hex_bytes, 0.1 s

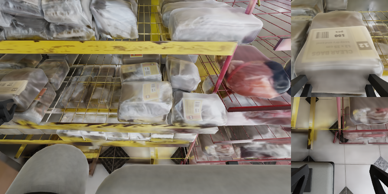R 343 721 172, 0 79 62, 100 0 0, 89. L -479 366 325, 1 31 95, 100 0 -1, 68. Base. Camera 505, 0 73 69, 100 0 0

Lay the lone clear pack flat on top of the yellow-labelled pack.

8008008008008008000298067FB7FA80080080016F800800800
